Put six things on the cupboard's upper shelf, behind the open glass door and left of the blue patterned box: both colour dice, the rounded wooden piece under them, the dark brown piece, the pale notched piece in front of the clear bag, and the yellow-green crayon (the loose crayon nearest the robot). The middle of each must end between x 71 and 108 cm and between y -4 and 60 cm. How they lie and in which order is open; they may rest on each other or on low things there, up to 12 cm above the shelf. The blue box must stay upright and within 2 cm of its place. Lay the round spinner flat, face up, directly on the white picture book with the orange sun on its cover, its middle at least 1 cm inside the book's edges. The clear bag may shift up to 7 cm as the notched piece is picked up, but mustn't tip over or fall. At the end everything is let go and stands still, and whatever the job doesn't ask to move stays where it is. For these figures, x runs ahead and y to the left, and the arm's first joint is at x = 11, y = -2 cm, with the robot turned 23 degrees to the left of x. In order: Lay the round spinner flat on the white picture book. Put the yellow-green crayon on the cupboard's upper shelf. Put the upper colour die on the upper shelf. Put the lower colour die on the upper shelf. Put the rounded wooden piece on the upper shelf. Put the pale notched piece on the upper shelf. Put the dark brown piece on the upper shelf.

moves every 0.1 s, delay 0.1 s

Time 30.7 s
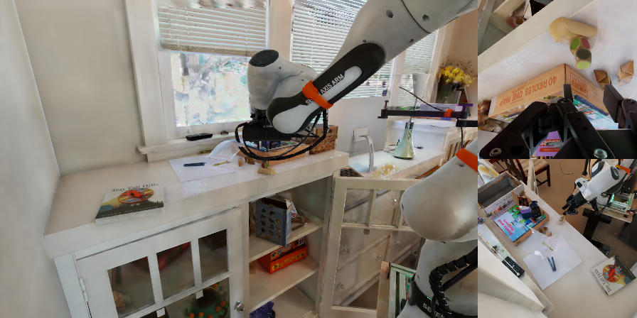C516 R522549452508578563401500512038e595469327

R500527509493498501500
R497527509493497501500
R495522509494497502500
R494518509495497502500
R494513508496497503500
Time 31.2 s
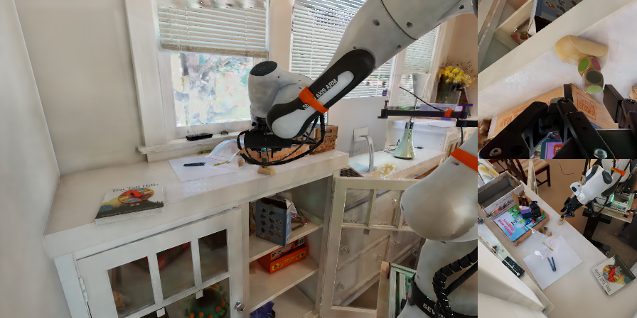C516 R523558454509582556401502513038e593468333

R494510507497497503500
R495505506498496503500
R495502505499496502500
R496500504500497502463
R496498503500497502463
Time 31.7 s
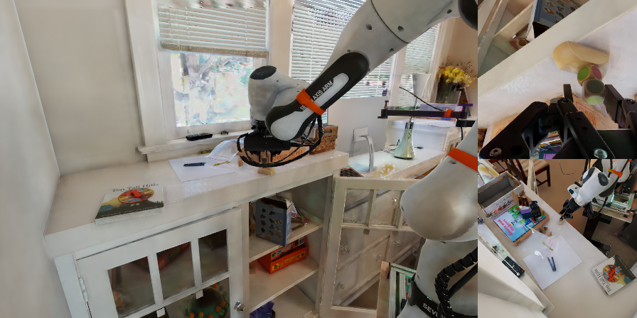C516 R523561455509584554401502513037e593468337

R496498502500497502465
R496498501500497502475
R497499500500498502481
R499499499500499502481
R500493498500499502481
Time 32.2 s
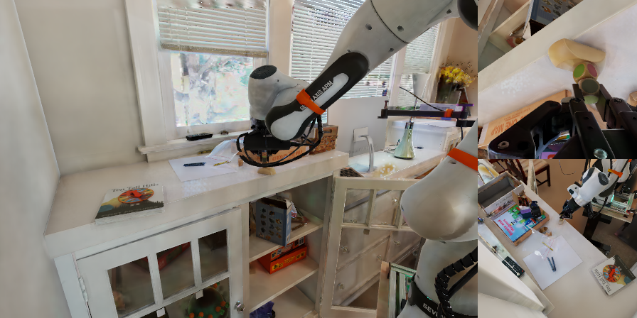C516 R522561455507584554401501511019e593468337

R500486498
R501479496
R501474494
R503480493
R504487492
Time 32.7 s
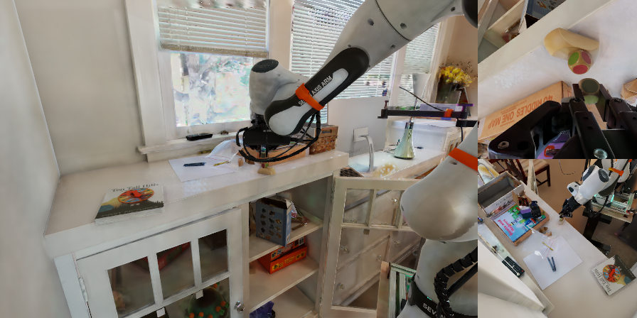C516 R521557456505584555400499510019e593468336

R505494492
R505498492
R505499492
R505499492
R504498493
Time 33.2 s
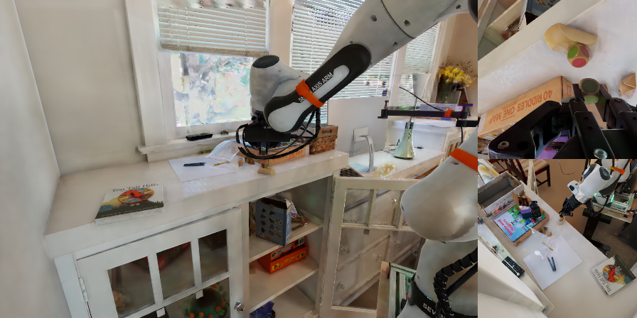C516 R521554456505583555400499510019e594468334

R503498495
R502499497
R502500498
R502502499
R501502500
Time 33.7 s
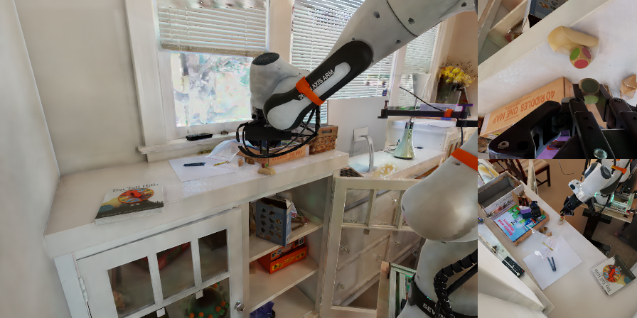C516 R522553454505584554401500510019e594468333

hold
hold
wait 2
R500494491499498500490
R500488482499497500490
R506488478496491500490
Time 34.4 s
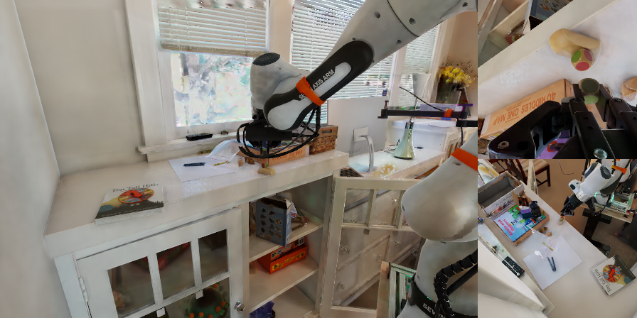C516 R522553453505584554400500509019e595468332

R514489477494486500490
R521493479492482499490
R525497482491479499490
R525500483490477498490
R524501483490476497490
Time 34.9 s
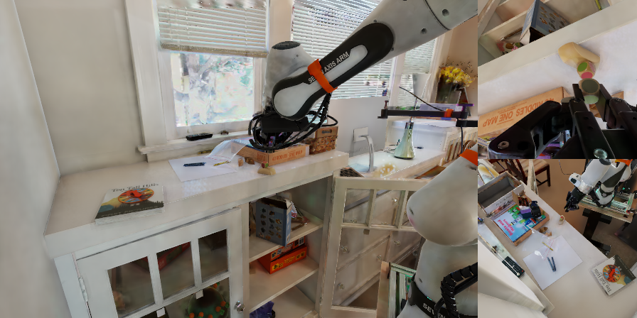C516 R526550446495589545401499489019e602468325

R523503483490476497490
R522505483490476496490
R522517483490476495490
R521528484490477495490
R517548487491481495490
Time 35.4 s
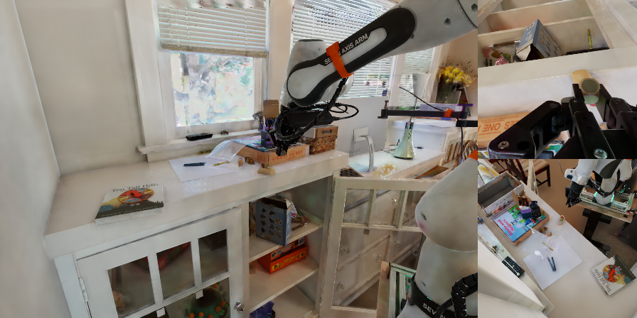C516 R535553440487595530409500459019e611469325

R513563490492485495490
R507574495494491496490
R500580502497495498490
R497582506498498498490
R496583507
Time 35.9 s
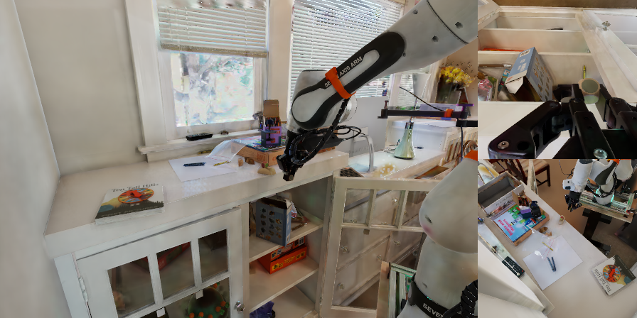C516 R540573435488597519416500446019e611468330

R495582509499500499490
R495582509499500499490
R495583511
R494584512
R493585513502500501490
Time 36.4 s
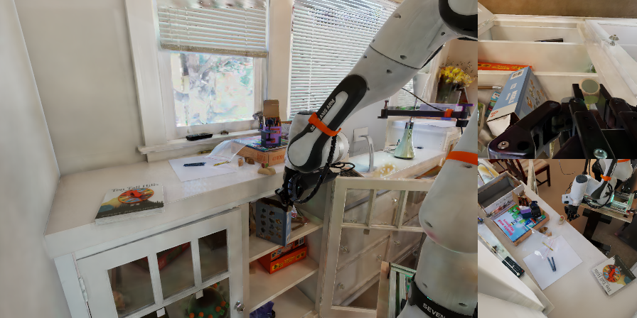C516 R540605435490598516416500445020e596468351

R493586514504500502490
R492586516505500504490
R491587517506500504490
R487587520507500505490
R485588523508500505490
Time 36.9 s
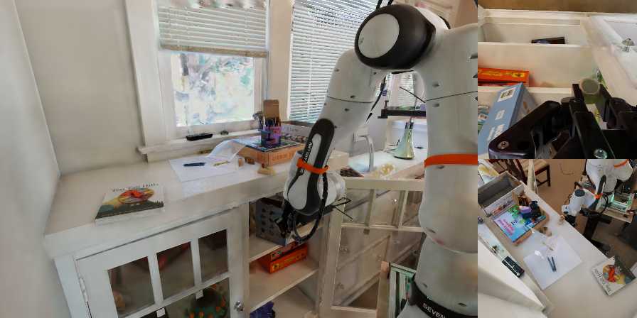C516 R540633437487597520416500445020e579479375

R477580531509500506490
R471573538510499506490e457582558
R463555547511499506490
R459539554511499505490
R456525555511499505490
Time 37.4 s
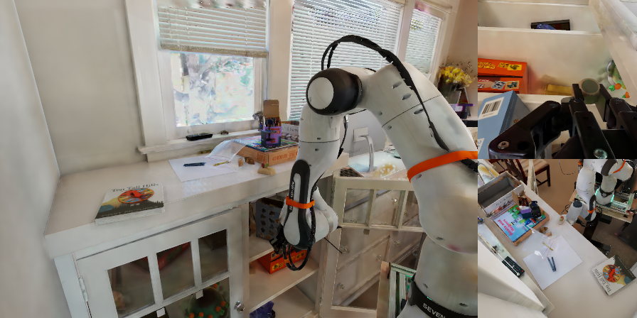C516 R536655446483594529417502445020e565500395

R455516555511499505490
R459512550511499505490
R462512545511499504490
R465513541510499504490
R465514539510499504490
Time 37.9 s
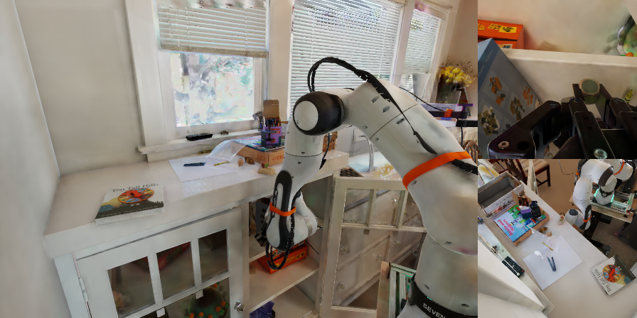C516 R522660464478589540417505444020e558512399

R465514539510499505490
R465515539510499505490
R468517536509499504490
R471519532509499504490
R476520524507499503490
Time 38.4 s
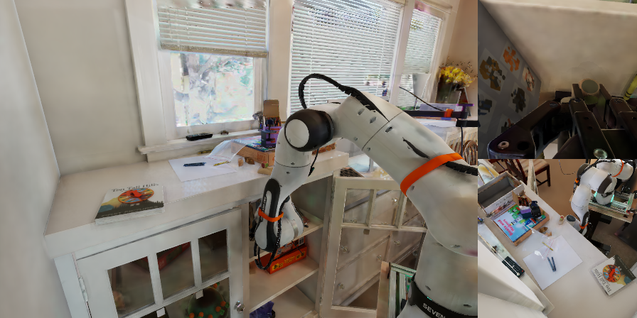C516 R511661477474584548418508443020e553521400

R482520518505499503490
R487518513504500502490
R490514510503500502490
R493511507503500502490
R494510505
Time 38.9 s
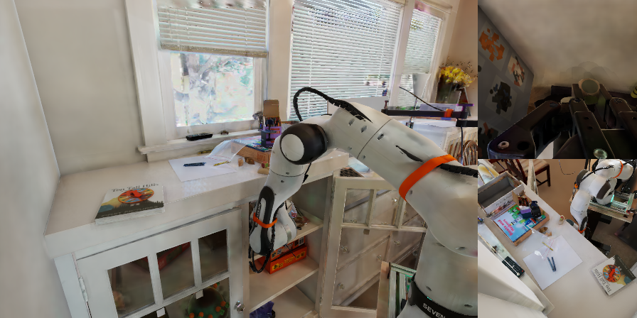C516 R505665483473581552418509443020e550530401

R496509503
R497508502
R497507501
R497507501
R497506501
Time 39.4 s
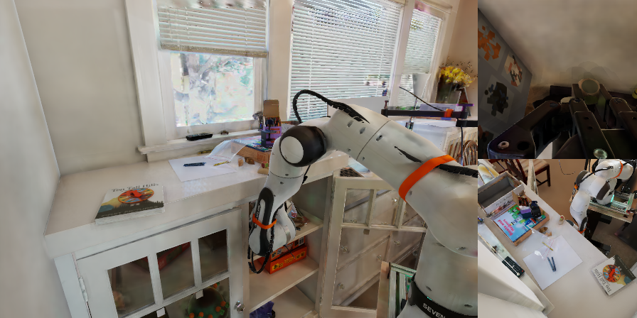C516 R505666484472581552419509443020e550531401

R498506501
R498505501
R499503501
hold
hold
